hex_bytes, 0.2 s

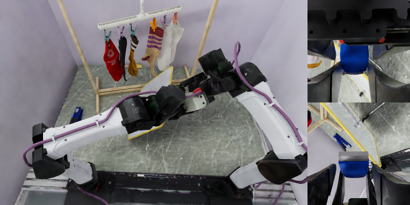R 122 515 380, -35 85 40, 44 52 -73, 61. L 99 516 365, 58 46 67, 43 53 -73, 41. Camera 831, 2 82 57, 100 -3 0

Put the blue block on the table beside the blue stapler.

80B7D66D18418297D64D36FF7C87258317D67ADFFF
